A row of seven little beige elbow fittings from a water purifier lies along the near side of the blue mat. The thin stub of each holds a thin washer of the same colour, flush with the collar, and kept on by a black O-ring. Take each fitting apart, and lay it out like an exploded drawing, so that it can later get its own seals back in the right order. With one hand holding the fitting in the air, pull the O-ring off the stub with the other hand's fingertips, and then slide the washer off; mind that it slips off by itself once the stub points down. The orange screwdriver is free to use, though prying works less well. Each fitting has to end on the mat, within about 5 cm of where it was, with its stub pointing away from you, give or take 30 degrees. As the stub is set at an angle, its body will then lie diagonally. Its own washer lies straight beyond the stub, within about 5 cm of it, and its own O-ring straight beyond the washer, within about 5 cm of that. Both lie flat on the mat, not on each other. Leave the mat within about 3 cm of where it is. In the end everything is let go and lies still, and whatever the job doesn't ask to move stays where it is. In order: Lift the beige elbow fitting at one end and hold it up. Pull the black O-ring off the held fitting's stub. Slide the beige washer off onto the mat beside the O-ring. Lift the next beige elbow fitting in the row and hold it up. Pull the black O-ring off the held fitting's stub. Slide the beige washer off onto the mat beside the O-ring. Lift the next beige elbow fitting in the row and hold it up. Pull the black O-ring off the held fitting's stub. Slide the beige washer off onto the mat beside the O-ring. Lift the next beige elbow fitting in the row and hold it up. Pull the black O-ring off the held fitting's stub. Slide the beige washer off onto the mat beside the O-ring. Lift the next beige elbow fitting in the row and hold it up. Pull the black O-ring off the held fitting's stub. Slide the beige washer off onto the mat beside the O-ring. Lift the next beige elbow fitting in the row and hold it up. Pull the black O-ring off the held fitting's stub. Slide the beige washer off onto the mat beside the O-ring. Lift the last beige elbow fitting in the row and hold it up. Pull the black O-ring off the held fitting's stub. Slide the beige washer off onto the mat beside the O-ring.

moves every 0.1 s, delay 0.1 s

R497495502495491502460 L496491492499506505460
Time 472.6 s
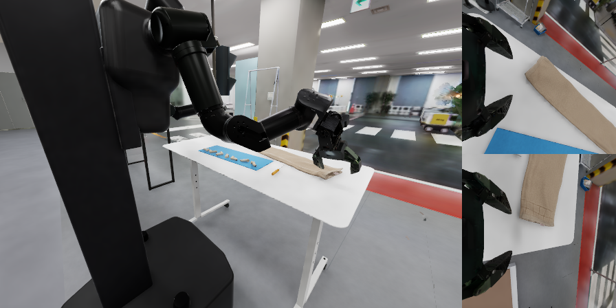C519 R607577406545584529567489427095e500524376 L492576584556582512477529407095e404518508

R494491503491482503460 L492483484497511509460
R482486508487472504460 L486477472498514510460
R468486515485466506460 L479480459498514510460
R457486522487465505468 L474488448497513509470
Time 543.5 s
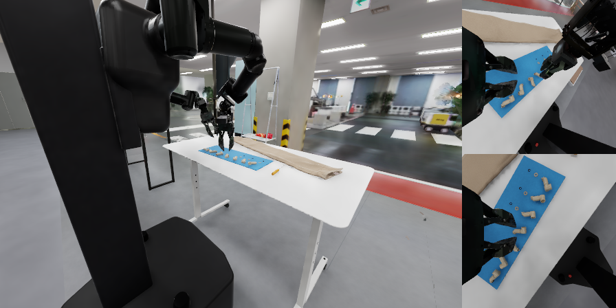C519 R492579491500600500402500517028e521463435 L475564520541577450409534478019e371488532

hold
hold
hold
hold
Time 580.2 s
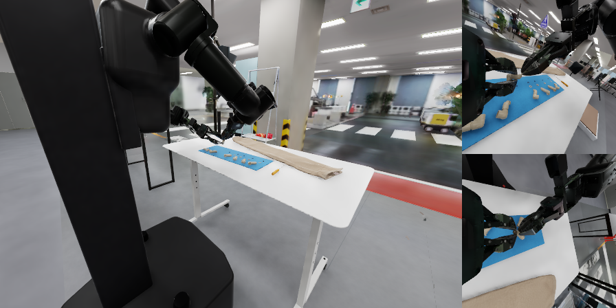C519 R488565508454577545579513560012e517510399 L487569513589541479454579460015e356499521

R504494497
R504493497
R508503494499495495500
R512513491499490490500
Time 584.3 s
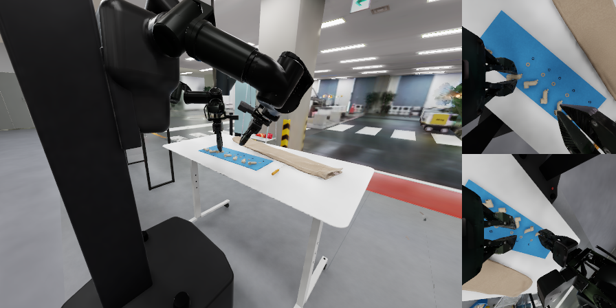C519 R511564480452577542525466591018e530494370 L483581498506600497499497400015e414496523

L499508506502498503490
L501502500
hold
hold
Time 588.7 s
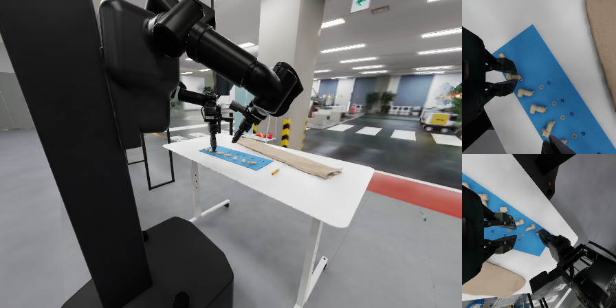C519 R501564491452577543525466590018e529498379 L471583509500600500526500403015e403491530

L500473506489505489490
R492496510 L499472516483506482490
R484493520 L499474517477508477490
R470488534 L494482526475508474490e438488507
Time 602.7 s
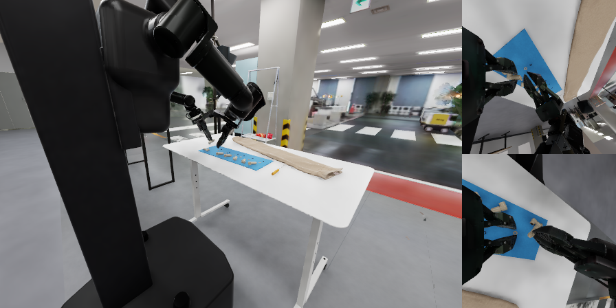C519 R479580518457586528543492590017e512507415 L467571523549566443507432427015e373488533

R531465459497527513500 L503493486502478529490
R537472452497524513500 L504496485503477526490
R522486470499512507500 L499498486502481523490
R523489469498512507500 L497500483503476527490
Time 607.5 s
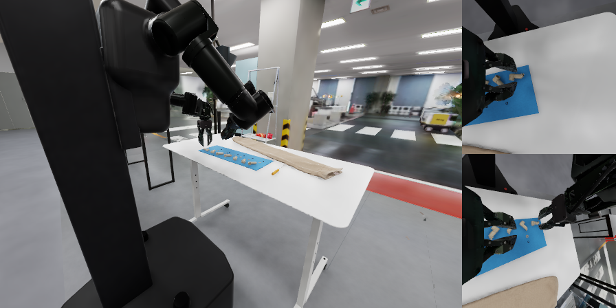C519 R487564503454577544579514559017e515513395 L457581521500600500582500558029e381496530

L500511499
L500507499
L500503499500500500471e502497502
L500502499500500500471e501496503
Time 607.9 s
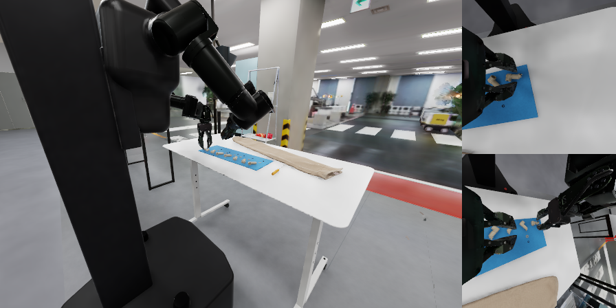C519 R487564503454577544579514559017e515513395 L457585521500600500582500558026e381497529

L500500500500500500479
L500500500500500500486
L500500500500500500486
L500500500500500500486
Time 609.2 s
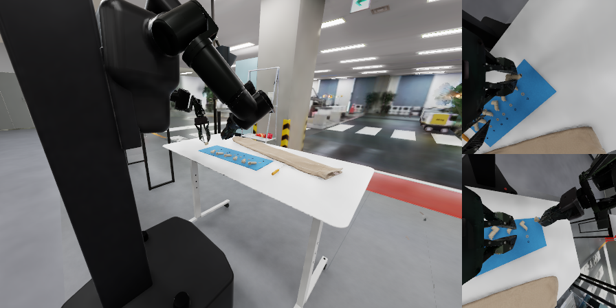C519 R487564503454577544579514559017e515513395 L459574520520598494598480499015e365483533

L498493512508535487490
L499494511510535486490
L499494513512534485490
L498496512513534485490
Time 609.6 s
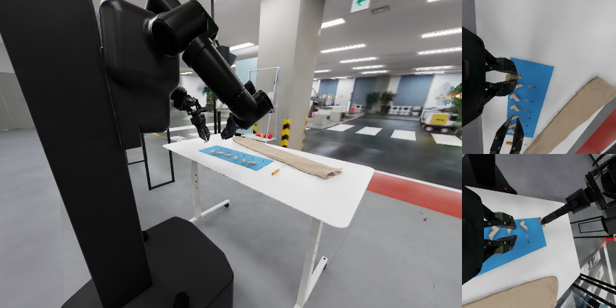C519 R487564503454577544579514559017e515513395 L460571523538592491577463447015e358477532

L499497512514534485490
L500497512517533484490
L501497512518532484490
L500499508519531484490
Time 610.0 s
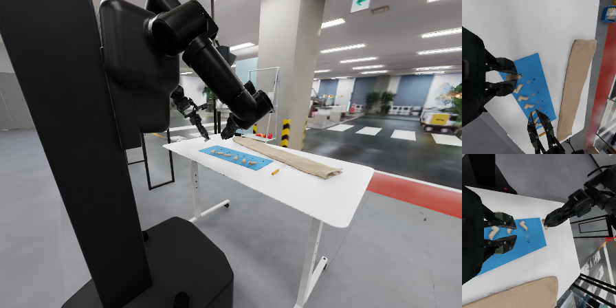C519 R487564503454577544579514559017e515513395 L461569527554583487531467411015e354474531

L499501507520530483490e482500490
L496503505521529483490
L496504505522527483490
R493497508 L495506506524526484490
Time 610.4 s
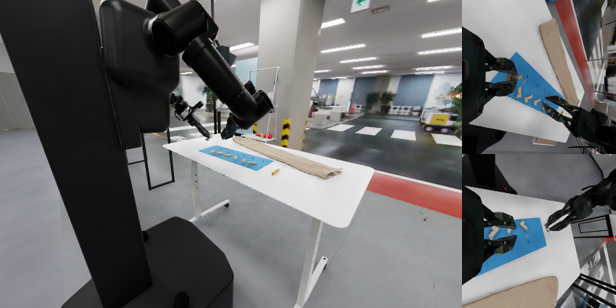C519 R487564503454577544579514559017e514513396 L463567530569571484482495402015e348473528

R486493516 L494508506525525484490
R475487528 L495508506526523483490
R470485535 L496508506526522482490
R464488540 L498507505528521482490
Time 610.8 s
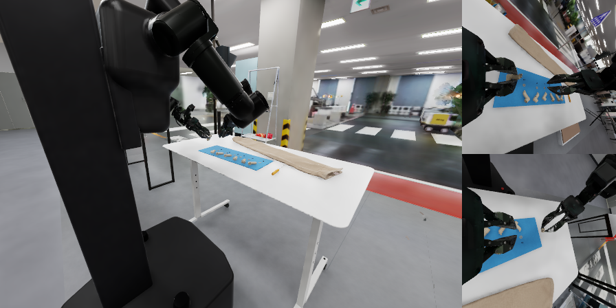C519 R481562511454577544580514559017e512513404 L463567532580557482454540421015e348476527

R463493541 L498507506529519482490
R469503533 L499506504523515485490
R476509525 L499506506518510489490
R485513515 L501502505510505494490
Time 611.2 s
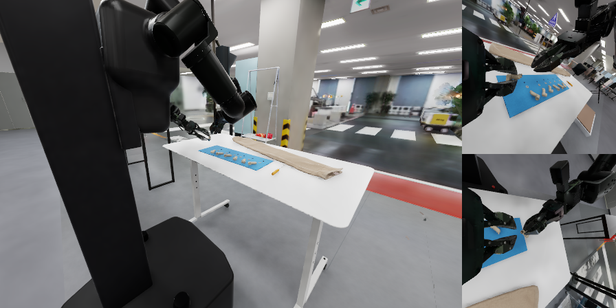C519 R468561525454577544579513559017e504513418 L463569534588544479452575455015e352482528

R489511509 L500501502503501498490
R495507504e501498502
R497503500e504497500
hold
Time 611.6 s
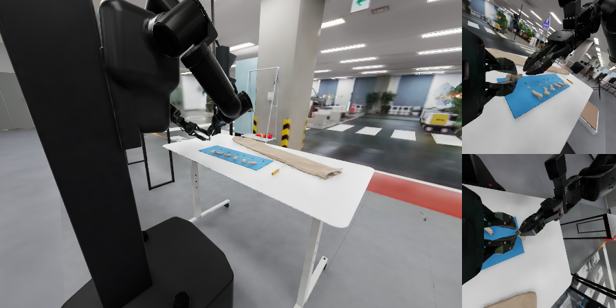C519 R464564528454577544579514559017e501513422 L463569534588542479453579460015e353483528

hold
hold
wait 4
R499501503500500500492
R498503505500500500492
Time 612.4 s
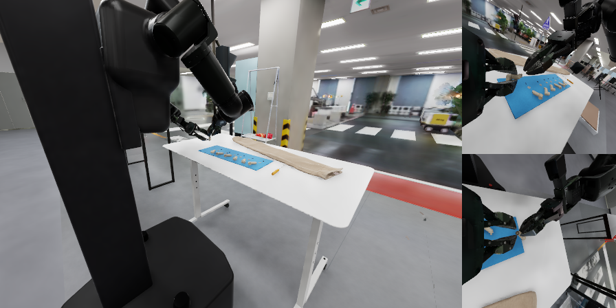C519 R464564529454577544579514559017e501512422 L463569535589542479454579460015e353483528

R498503505500500500494
R498503503
R499503503e505496501
R499503502e506495501
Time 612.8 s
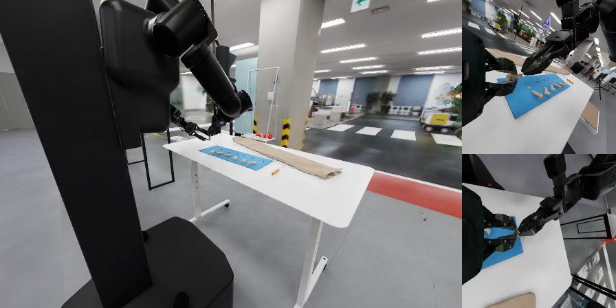C519 R463565530454577544579514559012e501512423 L463569535589542479454579460015e353483528

R501503501
R500503501
R499503501
R499502501
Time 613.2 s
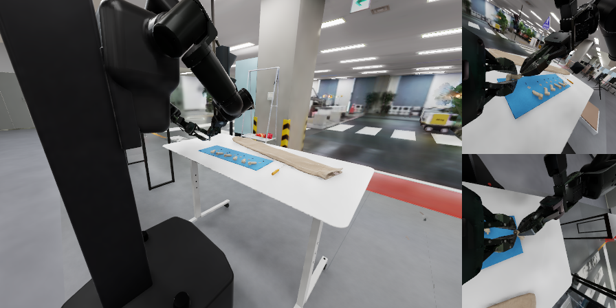C519 R463566530454577544579514559012e502510423 L463569535589542479454579460015e353483528

R499502501e506495501
R499502501e507494501
R500502501
R499502501
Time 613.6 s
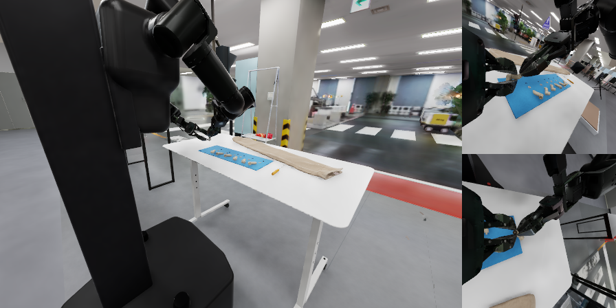C519 R463567531454577544579513559012e503509424 L463570535589542480453579460015e353483528

R500500500
hold
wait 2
R500500500500500500488
R501500500500500500488
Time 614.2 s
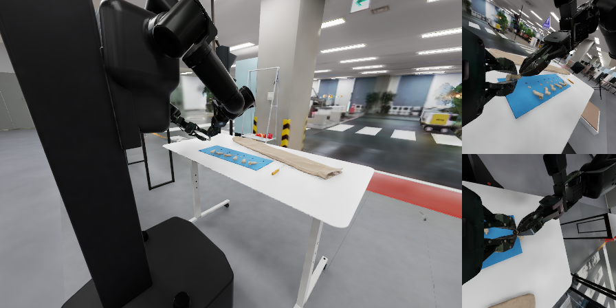C519 R463567531454577544579513559010e503509424 L463570535589542480453579460015e353483528

R501500500500500500492
R501500500500500500493
R501500500500500500493
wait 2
R501498499500500500509
R502497498
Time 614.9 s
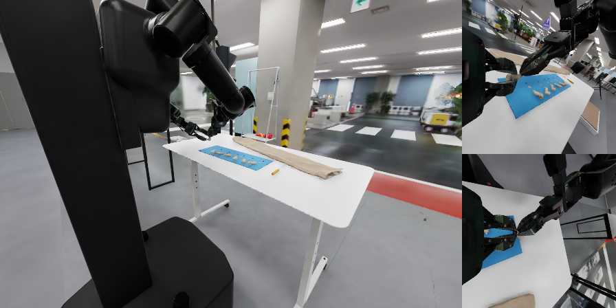C519 R463566531454577544579514560007e504509424 L463570535589542479453579460015e353483528

R503496498
R504495498
R504494497
R504494497e510494496 L499502502
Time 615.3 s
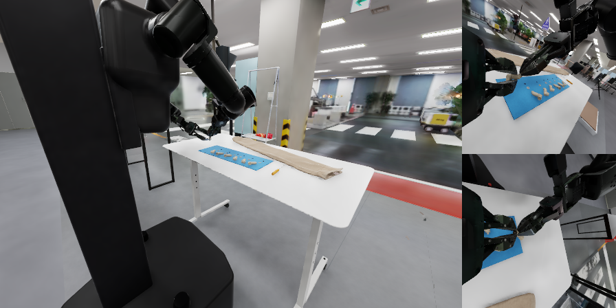C519 R464565530454577544579514560008e505508424 L463569534589541479454579460015e353483528

R504493498e511493497 L498503503
R505492498 L498504504
R503494499 L496505505
R502496500 L495506505
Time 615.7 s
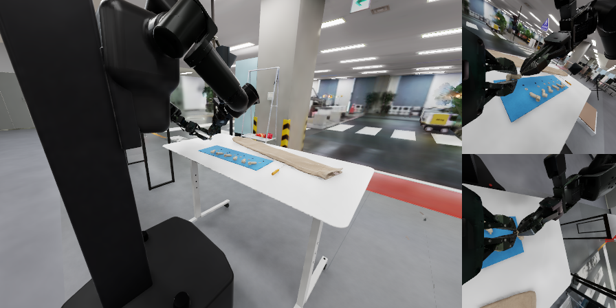C519 R465564529454577544579514560008e507507423 L465568533589540478455580460015e353483528

R501497500 L495506505
L497503500
L498502500
hold
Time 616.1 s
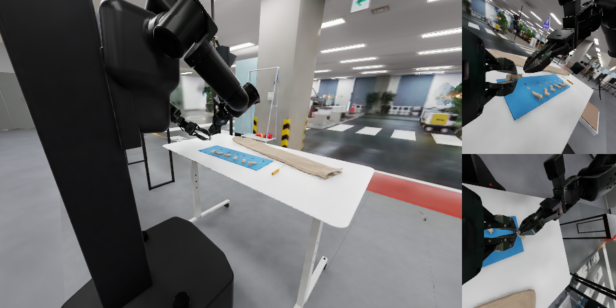C519 R465563529454577544579513560008e508507423 L463569535589541479454579460015e353483528

hold
R509508499501499497500
R518517498502498493500
R521536504501498490500
R518549512501497490500
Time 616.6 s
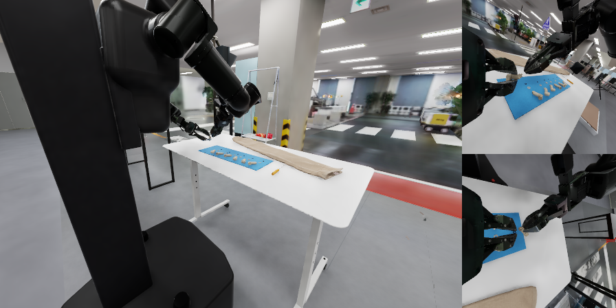C519 R470568529458579545579507561007e508507422 L463569535589541479454579460015e353483528

R508547511500498493500
R501537507500499495500
R497523504
R498515500
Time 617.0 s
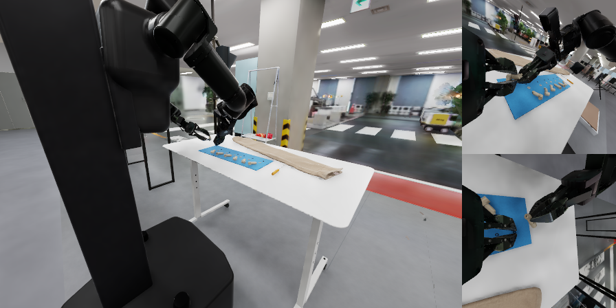C519 R473583533464582545578500563007e505508425 L463569535589541479454579460015e353483528

R500507500
R499502500e502497502
Re502496502
hold
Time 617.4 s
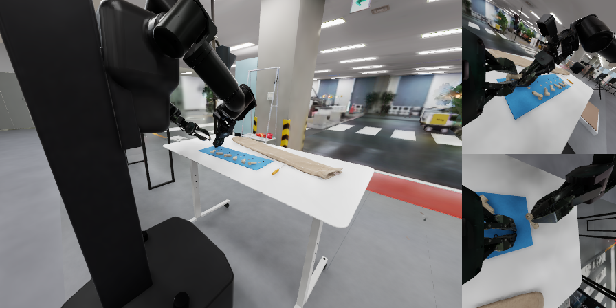C519 R472586533464582545578500563007e504508425 L463569535589541479454579460015e353483528

hold
hold
hold
R500500501500500500514
R501500501500500500512
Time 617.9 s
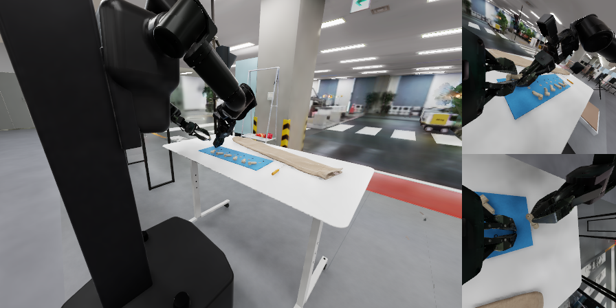C519 R473586533464582545578500563008e504507425 L463569535589541479454579460015e353483528

R501496500500500500510
R499491500
R501478496499501503500
R503467492499502505500
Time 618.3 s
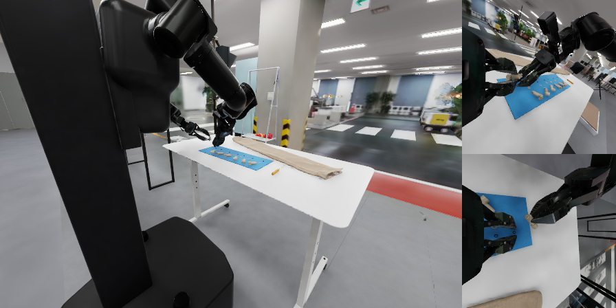C519 R472584533464582544578500563018e505507425 L463569535589541479454579460015e353483528

R498455489500502507500
R488450486500502509500e517493488
R480463495500502508500
R479480505499502506500
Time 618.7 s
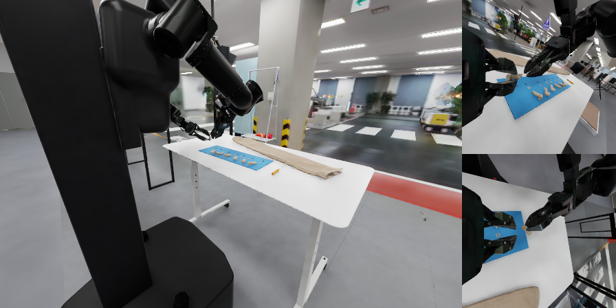C519 R470567528457578545579509561018e510505421 L463569535589541479454579460015e353483528

R481497507499501504500
R489506506
R496509503
R497506501
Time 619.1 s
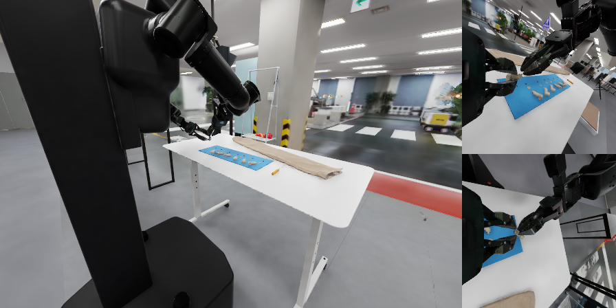C519 R464565530454577545579513559018e508505424 L463569535589541479454579460015e353483528

R498503501
R499502500e503497501
Re503497501
hold
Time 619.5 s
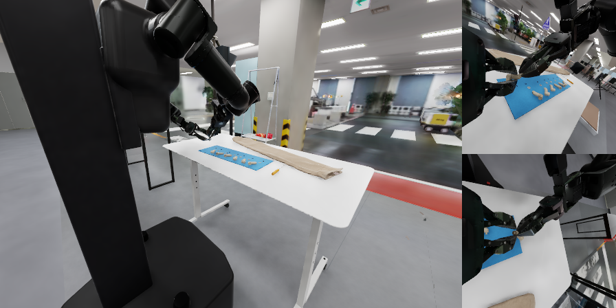C519 R463566531454577545579513560018e508505424 L463569535589541479454579460015e353483528

hold
hold
hold
hold
hold
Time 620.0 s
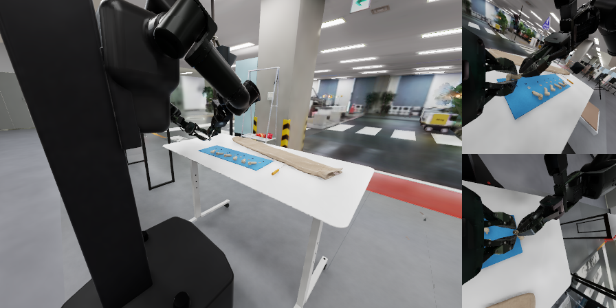C519 R463566531454577545579513559018e508505424 L463569535589541479454579460015e353483528

hold
R500500500500500500491
R500500500500500500491
R500500500500500500493
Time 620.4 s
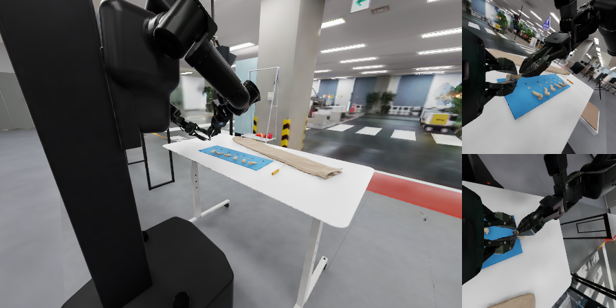C519 R463567531454577545579513559015e508505424 L463569535589541479454579460015e353483528

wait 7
R501499499
R501497499
R502496498
R502496498
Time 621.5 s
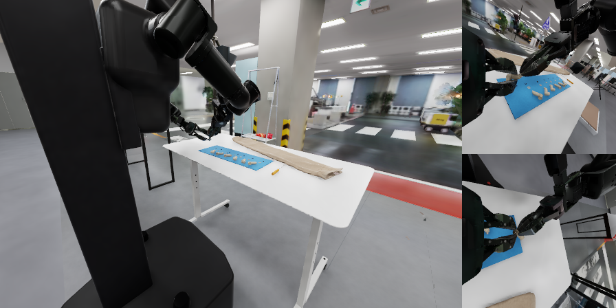C519 R463566531454577545579513559012e509505424 L463569535589541479454579460015e353483528

R502497499
R501498499
hold
hold
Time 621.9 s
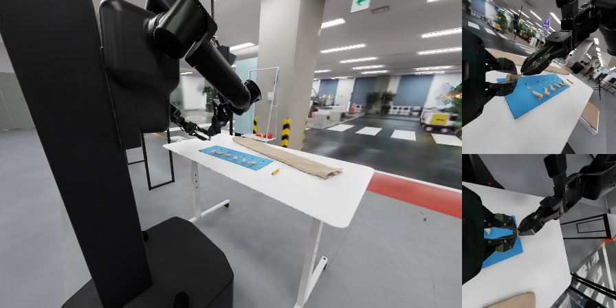C519 R464565530454577545579513560012e509504424 L463569535589541479454579460015e353483528

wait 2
R501498500
R502497498
R504495497
R504493497
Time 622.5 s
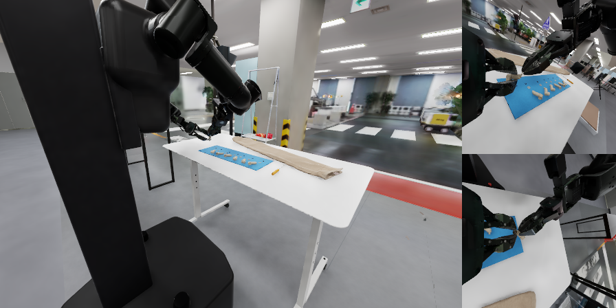C519 R464565529454577545579513559012e510504423 L463569535589541479454579460015e353483528

R509504494501499496500
R513515491501498493500
R510535494501497490500
R504548500502497490500
